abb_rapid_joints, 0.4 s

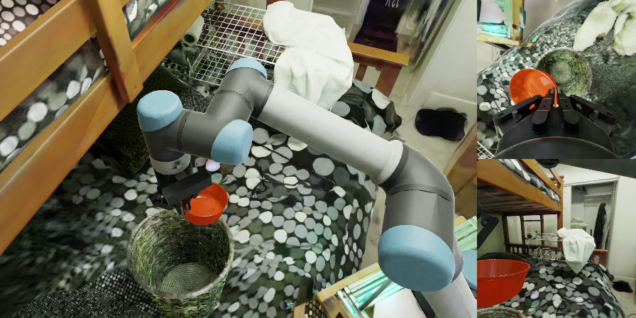R joints -127 -54 36 -68 -85 -142, 660 -301 449, 0 12 -99, 97 25 3, 5. Camera 663 122 1193, -18 -56 -81, -95 30 0
MoveAbsJ [-126.9,-53.7,35.9,-68.3,-84.9,-141.9], vmax, fine, tool0;
g_MoveTo 4.9;

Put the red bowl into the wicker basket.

MoveAbsJ [-124.9,-49.5,46.9,-83.6,-84.7,-139.8], vmax, fine, tool0;
g_MoveTo 0.0;
